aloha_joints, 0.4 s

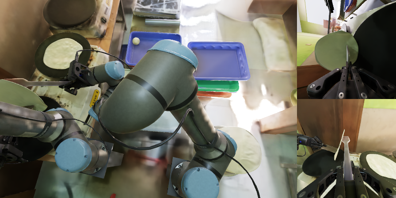R joints -25 -130 -109 31 125 -19, 286 431 283, -20 91 -37, 97 23 4, 26. L joints 51 -98 -138 -88 39 -125, 58 619 223, 89 27 -38, -33 -21 -92, 6. Camera 44 -53 965, 34 9 -93, 21 -98 -2
[0.899, -1.708, -2.416, -1.535, 0.672, -2.188, 0.07, -0.433, -2.271, -1.894, 0.533, 2.176, -0.329, 0.29]

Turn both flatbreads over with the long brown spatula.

[0.903, -1.700, -2.415, -1.565, 0.660, -2.175, 0.00, -0.430, -2.269, -1.895, 0.532, 2.174, -0.327, 0.01]
